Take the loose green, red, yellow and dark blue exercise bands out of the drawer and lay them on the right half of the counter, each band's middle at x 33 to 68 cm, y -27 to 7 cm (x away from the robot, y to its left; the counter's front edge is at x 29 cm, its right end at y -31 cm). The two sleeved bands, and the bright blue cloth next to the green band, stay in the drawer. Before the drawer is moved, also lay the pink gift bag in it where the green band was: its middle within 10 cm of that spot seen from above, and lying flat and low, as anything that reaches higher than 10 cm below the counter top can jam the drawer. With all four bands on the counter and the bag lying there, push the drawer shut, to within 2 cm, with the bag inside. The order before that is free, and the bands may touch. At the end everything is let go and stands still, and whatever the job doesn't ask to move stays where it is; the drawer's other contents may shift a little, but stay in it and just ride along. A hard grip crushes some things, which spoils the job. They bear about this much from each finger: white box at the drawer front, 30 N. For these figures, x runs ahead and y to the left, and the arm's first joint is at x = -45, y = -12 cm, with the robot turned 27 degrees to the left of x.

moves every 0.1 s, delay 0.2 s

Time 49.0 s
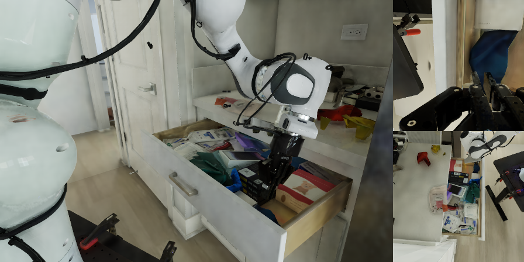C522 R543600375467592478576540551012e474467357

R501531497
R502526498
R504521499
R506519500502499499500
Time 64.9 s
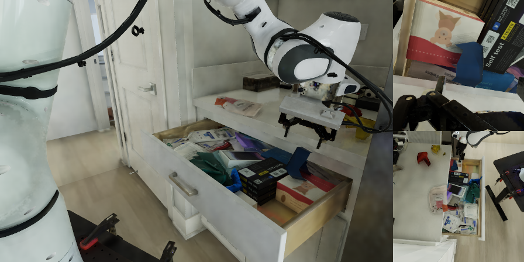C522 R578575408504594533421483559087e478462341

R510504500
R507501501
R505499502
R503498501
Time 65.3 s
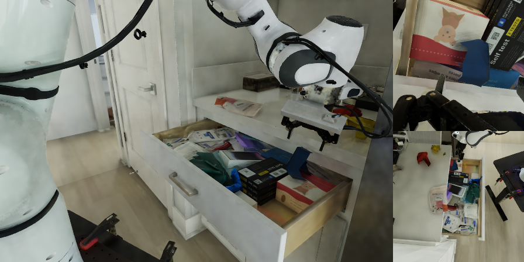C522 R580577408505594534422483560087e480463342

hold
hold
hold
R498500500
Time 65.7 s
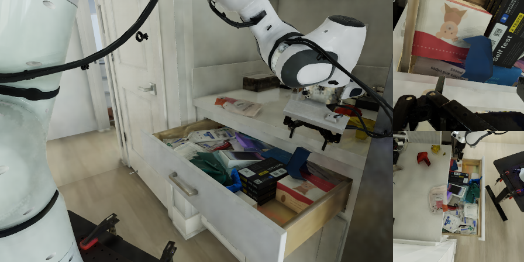C522 R582577408506594534422483560087e480464342

R497500500
R497500500
R497500500
R498500500
R498500499
R498500499
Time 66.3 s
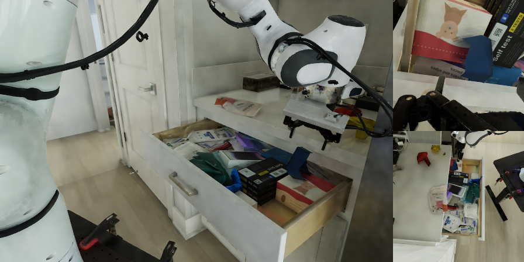C522 R582577408506594534422483560087e480464342

R498500499
R498515504
R498526508
R499532510
R502532512
R506528513
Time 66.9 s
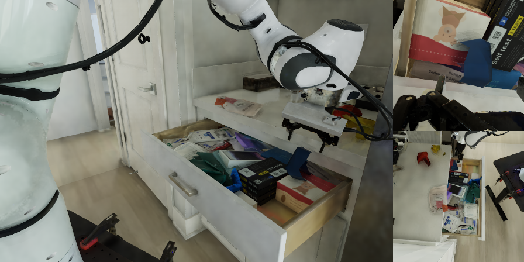C522 R580581409504594534422482560087e481465343

R507522512501501497500
R509516512502501497500
R508513511502501497500
R508510510
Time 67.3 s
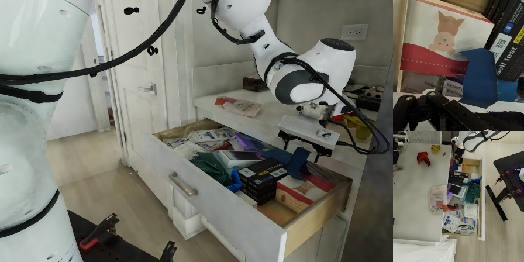C522 R579589411504594533422482560087e484469346

R508509509
R508509509
R508508508
R507505508
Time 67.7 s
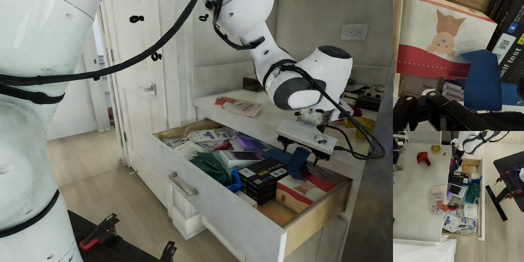C522 R580592412504594533422482560087e486470347

R507503507
R506499506501500498460
R506497506501500498460
R506497505501501498460
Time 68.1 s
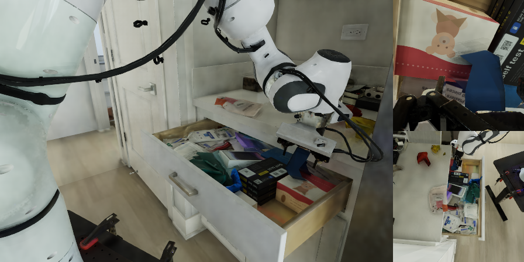C522 R580594413504594533422482560085e487471348

R505498505501501498460
R504499504501501498460
R504499504501501499460
R504500504501501499460
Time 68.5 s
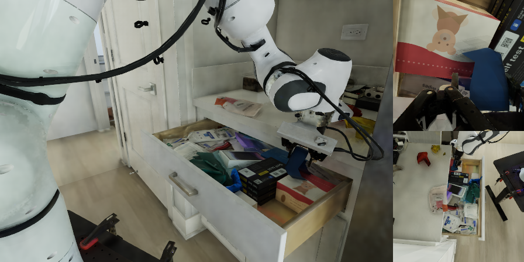C522 R581593413505594533422482560058e487471348

R504500504501501499460
R503500503
R503500502
R502500501
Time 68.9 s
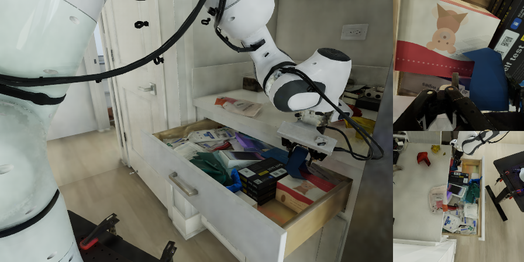C522 R581593414505594534422483560057e487471348

hold
hold
hold
R495487496
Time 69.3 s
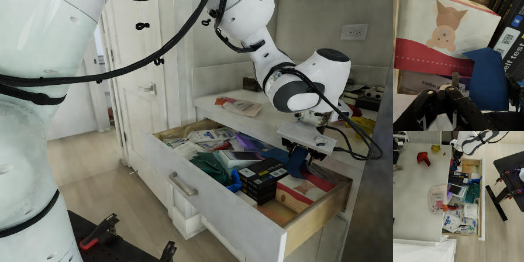C522 R581593414506594534422483561057e487472348

R490474493
R481454487
R472436481
R467423479
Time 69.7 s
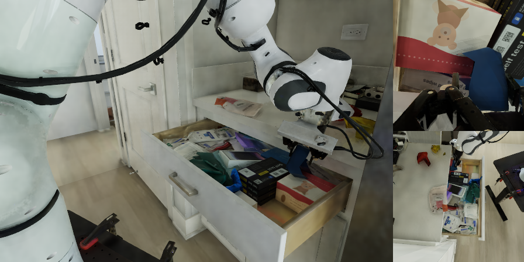C522 R582590415507593535423483561057e485469346

R469440479498499502490
R470439478497499502490
R474440481496499502490
R479433484495499502490
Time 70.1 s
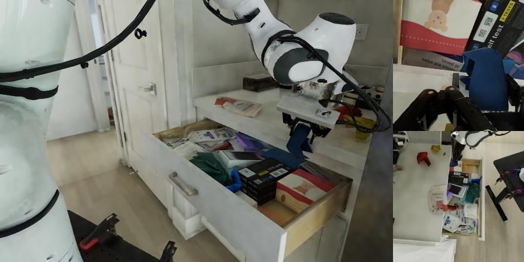C522 R579570413508592538423482561056e477461341

R482449487496499502490
R485467488496499502490
R487487489496499502490
R489499489495499502490
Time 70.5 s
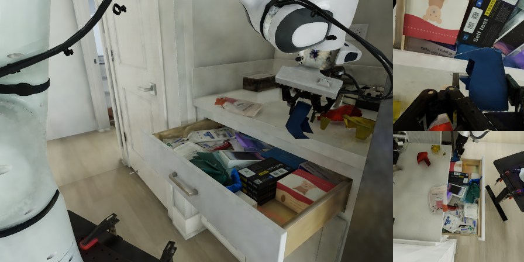C522 R576553412508592538423482561056e470457338

R490502490495499502490
R490502490495499502490
R492500492497499501490
R494498494
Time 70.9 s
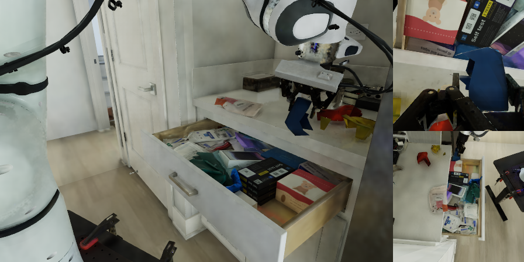C522 R575554411506593535422482561056e469456337

R495497496
R495497497
R496498498
R498499499
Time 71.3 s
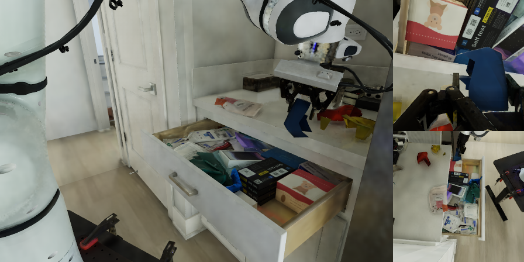C522 R574553410506594534422483560056e468456337

hold
hold
hold
R502501501
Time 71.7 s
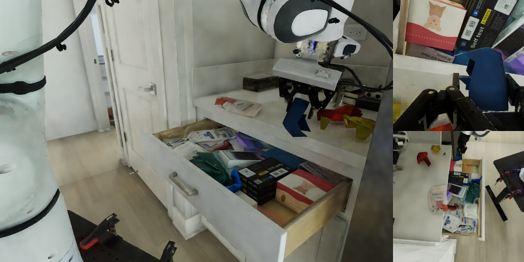C522 R573553409506594534422483560056e467455336

R502501501
R502501501
R502501501
R502501501
R502501501
R513499512503504495490
R523497523506507489490
R523497524506507490490
R524499531508508488490
R529499534509509487490
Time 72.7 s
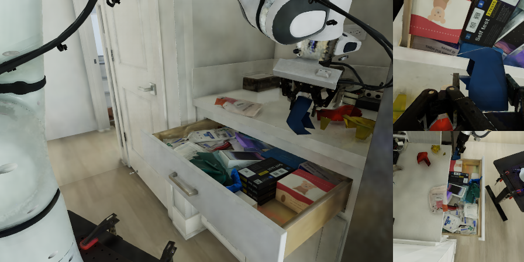C522 R578551412515592536423487563056e467455337

R525500529508508489490
R527502530509509488490
R532503532510510487490
R527503526509508489490
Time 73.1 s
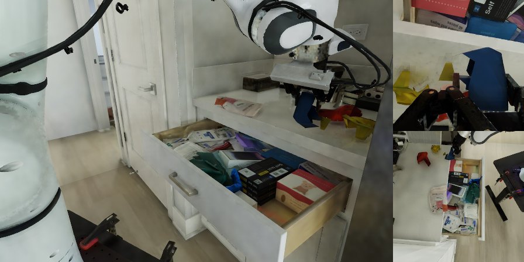C522 R586550421531586541428493569056e470457341

R530507528509509489490
R536507530510510487490
R533506527509508489490
R536508530509509488490
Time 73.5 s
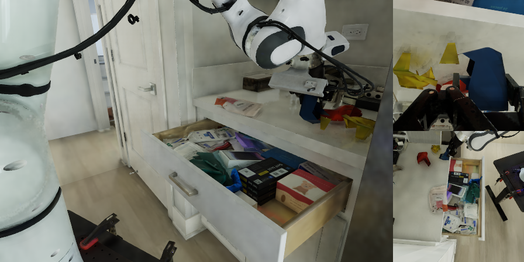C522 R592551427544579544432497573055e473460345

R541509531510510487490
R537507527509509488490
R536513527509508489490
R534515524508508489490
